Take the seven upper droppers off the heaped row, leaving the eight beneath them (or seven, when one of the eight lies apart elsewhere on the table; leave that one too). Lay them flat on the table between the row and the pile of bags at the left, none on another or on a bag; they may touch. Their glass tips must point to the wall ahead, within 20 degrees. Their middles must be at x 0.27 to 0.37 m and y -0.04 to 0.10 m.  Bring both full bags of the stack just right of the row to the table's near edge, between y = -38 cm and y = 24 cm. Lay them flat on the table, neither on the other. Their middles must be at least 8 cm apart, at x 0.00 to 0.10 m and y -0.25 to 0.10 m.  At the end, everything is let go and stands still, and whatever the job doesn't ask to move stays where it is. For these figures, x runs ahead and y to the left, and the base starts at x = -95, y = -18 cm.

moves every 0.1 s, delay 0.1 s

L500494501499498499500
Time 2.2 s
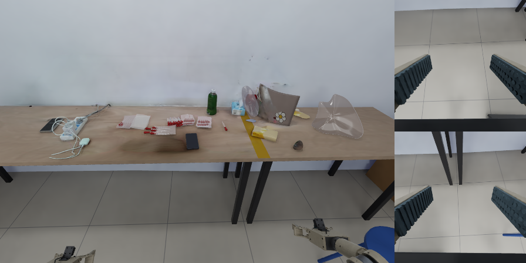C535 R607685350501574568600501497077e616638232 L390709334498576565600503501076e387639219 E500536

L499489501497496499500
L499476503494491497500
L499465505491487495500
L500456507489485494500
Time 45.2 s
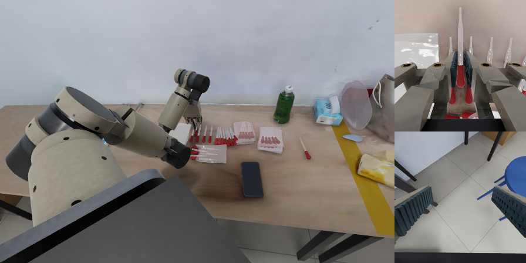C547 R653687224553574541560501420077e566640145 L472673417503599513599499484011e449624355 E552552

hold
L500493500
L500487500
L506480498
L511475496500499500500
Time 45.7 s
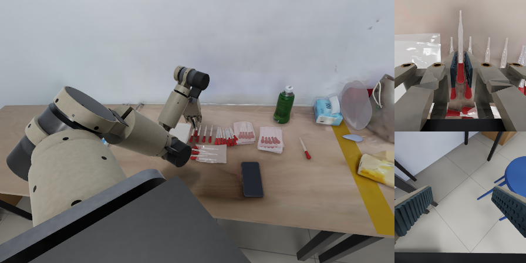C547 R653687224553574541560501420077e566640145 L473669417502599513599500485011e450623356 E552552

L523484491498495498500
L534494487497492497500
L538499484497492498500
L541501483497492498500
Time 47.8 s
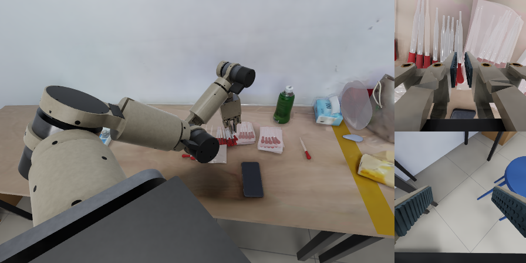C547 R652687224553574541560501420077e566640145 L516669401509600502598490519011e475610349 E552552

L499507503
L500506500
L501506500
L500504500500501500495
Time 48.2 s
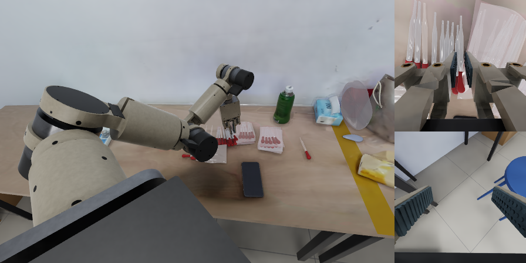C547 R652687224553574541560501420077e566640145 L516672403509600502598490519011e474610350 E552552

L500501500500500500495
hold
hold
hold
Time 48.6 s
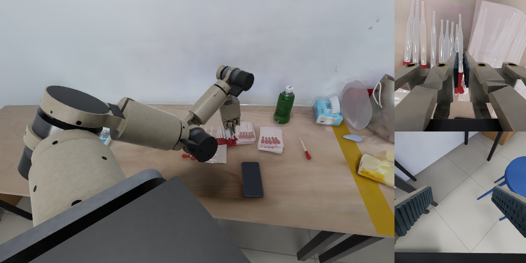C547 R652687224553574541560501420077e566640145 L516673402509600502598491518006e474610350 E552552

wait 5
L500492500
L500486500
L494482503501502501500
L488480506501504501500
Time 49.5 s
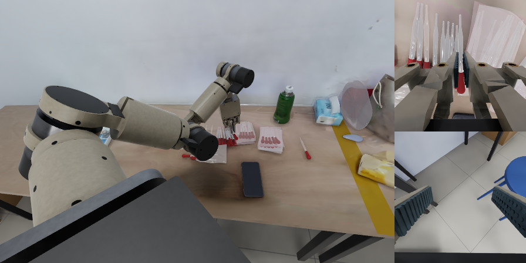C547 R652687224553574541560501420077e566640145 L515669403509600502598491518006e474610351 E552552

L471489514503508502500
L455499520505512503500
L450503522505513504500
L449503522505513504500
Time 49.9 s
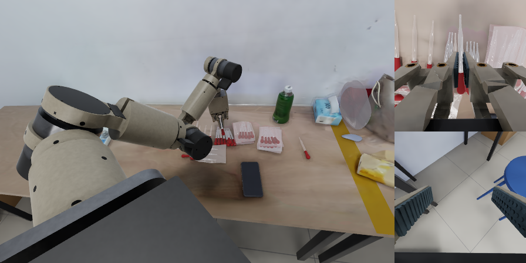C547 R652687224553574541560501420077e566640145 L501665409506600506600494503006e468613354 E552552

L452502520505512503500
L456503519504511503500
L473511512503506502500
L489518504
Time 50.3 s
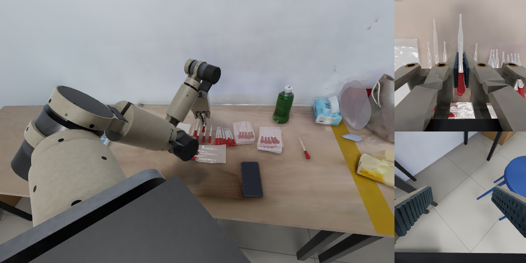C547 R652687224553574541560501420077e566640145 L482667417503599512599499486006e456618358 E552552

L496515500
L499511500
L500506500
hold
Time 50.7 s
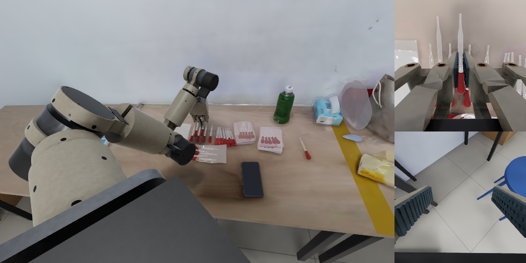C547 R652687224553574541560501420077e566640145 L481672418503599513599499486006e454621356 E552552

hold
hold
L500499500500501500506
L500499500500501500506
L500500500500500501505
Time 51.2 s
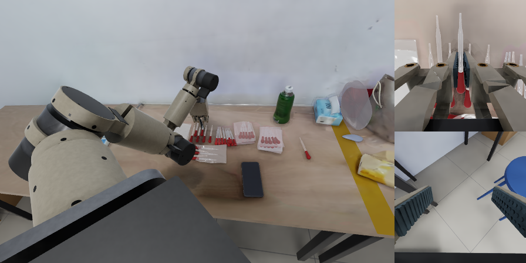C547 R652687224553574541560501420077e566640145 L481673418503599513599499485007e453621356 E552552

hold
hold
hold
L500493500
L500487500
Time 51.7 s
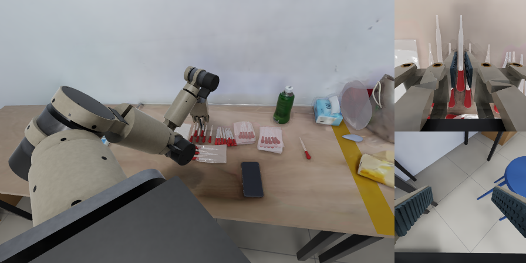C547 R652687224553574541560501420077e566640145 L481672418502599512599500485011e454620357 E552552

L504480497
L509475494499499500500
L520484485498496499500
L529495477497494500500
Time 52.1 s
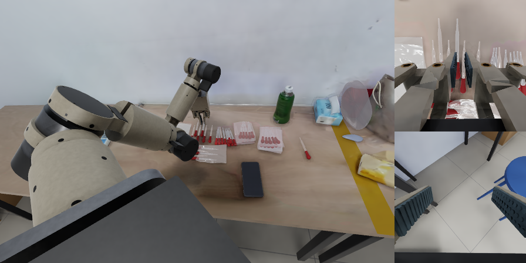C547 R652687224553574541560501420077e566640145 L484664415502599511599500487011e458618357 E552552

L534500473496495500500
L535501472496495500500
L534501471496494500500
L534501472496494500500
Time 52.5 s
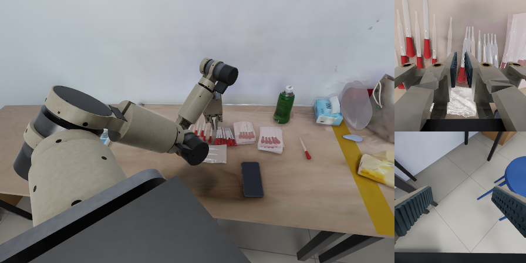C547 R652687224553574541560501420077e566640145 L498664404501600506600499496011e468615352 E552552

L530501476497496500500
L526501479497497500500
L517500486498497501500
L510499492
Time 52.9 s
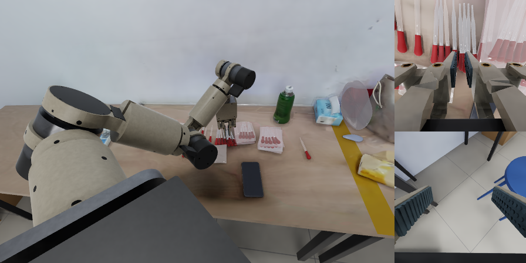C547 R652687224553574541560501420077e566640145 L509665394501600501600499503011e475612347 E552552

L505500496
hold
hold
hold
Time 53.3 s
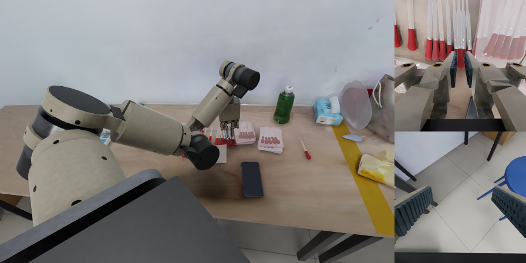C547 R652687224553574541560501420077e566640145 L511665392500600500600500504011e476611346 E552552

L499504505500499500500
L499508510
L499510512500498500500
L499511512
L499509507
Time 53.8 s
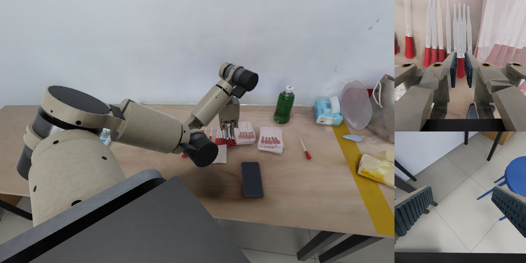C547 R652687224553574541560501420077e566640145 L511668396500600500600500506011e475611348 E552552

L499506502
L499506500
L500506500
L500504500500500500495
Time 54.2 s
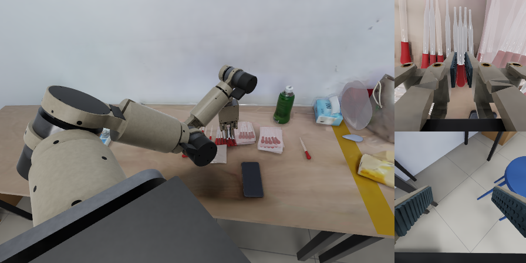C547 R652687224553574541560501420077e566640145 L511671397500600500600500506011e474611349 E552552

L500501500500500500495
hold
hold
hold
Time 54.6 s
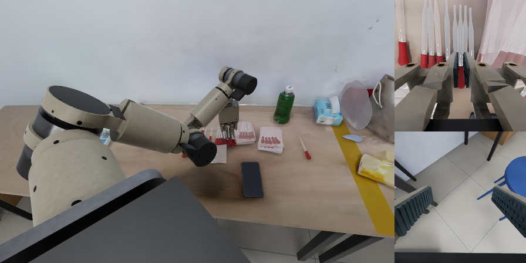C547 R652687224553574541560501420077e566640145 L511672397500600500600500506006e474612349 E552552

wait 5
L500492500
L500485500
L494482505501502500500
L487481510502504500500
L472490521505507499500
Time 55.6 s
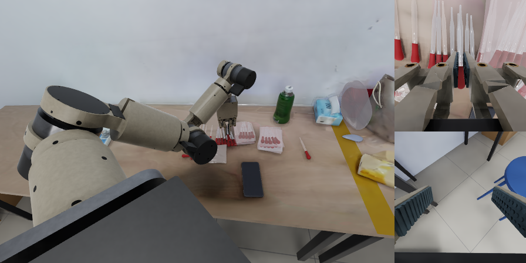C547 R652687224553574541560501420077e566640145 L508666399500600501600500504006e473611350 E552552

L459500530507511499500
L456504530507511500500
L458503529507510500500
L474511518504506500500
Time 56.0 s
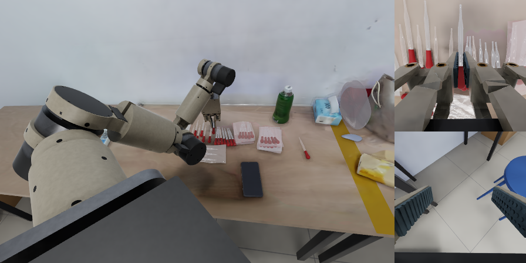C547 R652687224553574541560501420077e566640145 L492665411502599511599499488006e463617354 E552552

L489519507
L496516501
L499512500
L500506500
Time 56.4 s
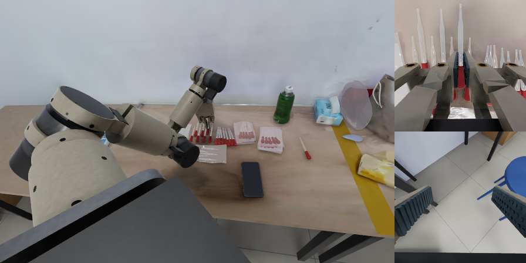C547 R652687224553574541560501420077e566640145 L488672414503599513599499485006e458620354 E552552

hold
hold
hold
L500500499500501500506
L500500499500501500506
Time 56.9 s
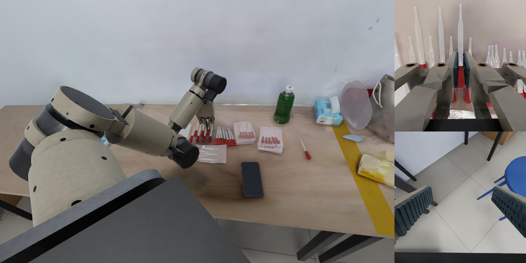C547 R652687224553574541560501420077e566640145 L488672414503599513599499485007e457621354 E552552

hold
hold
hold
hold
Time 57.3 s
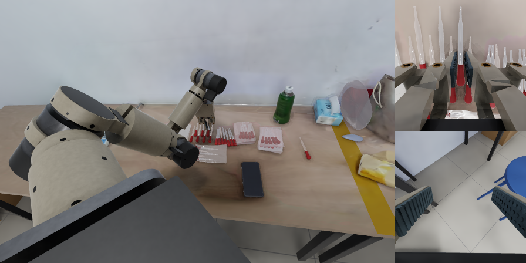C547 R652687224553574541560501420077e566640145 L488673414503599513599499485011e457621354 E552552

L500494500
L501489500
L508483498
L514479496
L531487490499497500540
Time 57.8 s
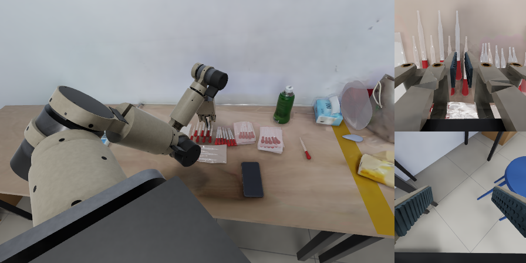C547 R652687224553574541560501420077e566640145 L489668413502599513599500484011e459619355 E552552

L545496484497496500540
L551499481497497500540
L552500481498497500534
L549500482498497500521
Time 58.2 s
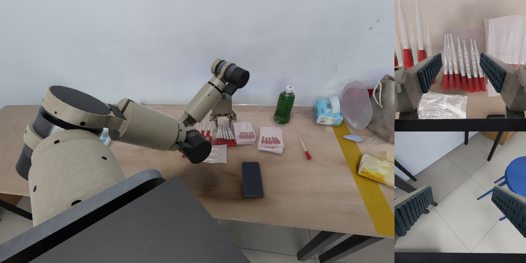C547 R652687224553574541560501420077e566640145 L509665406501600509599500489059e471611353 E552552

L544500484497497500510
L535500487498498500500
L528499490499498500500
L518500493
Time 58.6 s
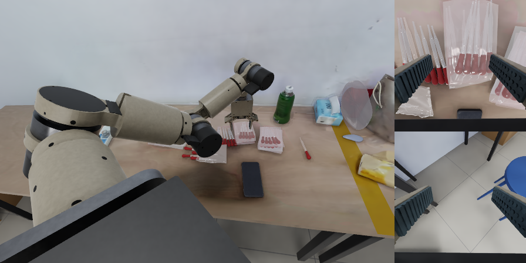C547 R652687224553574541560501420077e566640145 L526666400501600506600499493075e480602352 E552552

L510499496
L505499498
hold
Le499498504
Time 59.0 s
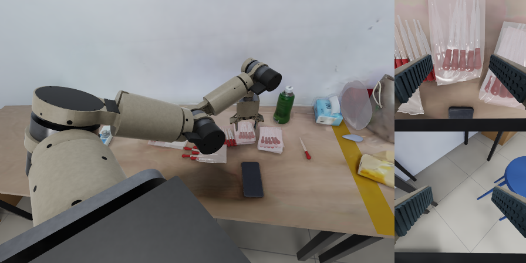C547 R652687224553574541560501420077e566640145 L530666398501600506600499494075e482598352 E552552

Le499498504
hold
hold
hold
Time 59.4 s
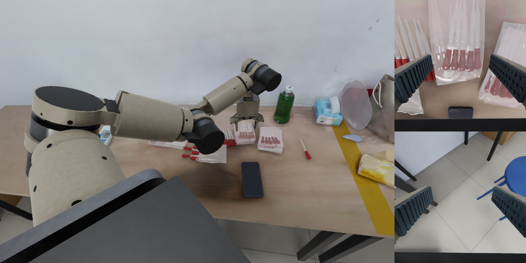C547 R652687224553574541560501420077e566640145 L530666398501600506600499494075e482599352 E552552

hold
hold
hold
L500505503
L499511505
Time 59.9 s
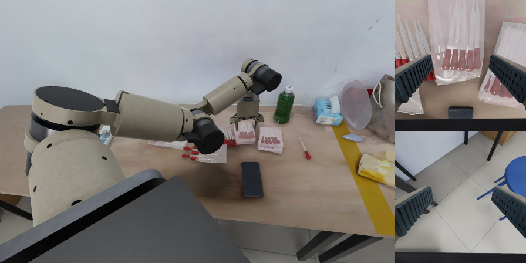C547 R652687224553574541560501420077e566640145 L530666398501600506600499494075e482599352 E552552

L498512505
L499513504
L500511503
L499508501
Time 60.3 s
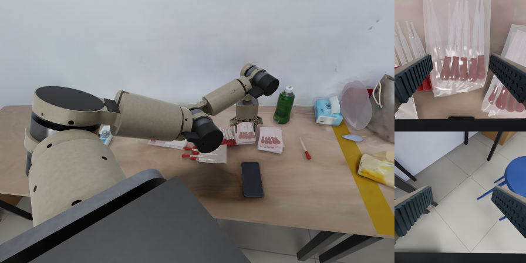C547 R652687224553574541560501420077e566640145 L530672400501600506600499494075e481599353 E552552

L500507500
L500507500e497498505
L500503500499499500488e498498505
L499500501500499501488
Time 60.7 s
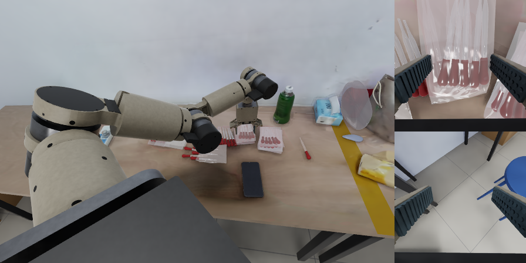C547 R652687224553574541560501420077e566640145 L530675400501600505600499494073e480599354 E552552

L500499501500500500491
L500500500500500500495
L500500500500500500495
L500500500500500500495
L500500500500500500505
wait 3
L500494500
L500489500
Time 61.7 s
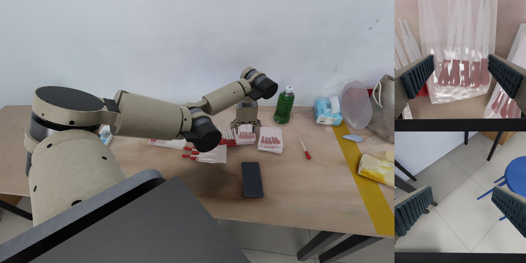C547 R652687224553574541560501420077e566640145 L529674400500600505600500495068e481599355 E552552

L499483497
L497479493
L491486478501502499500
L485494464501504499500
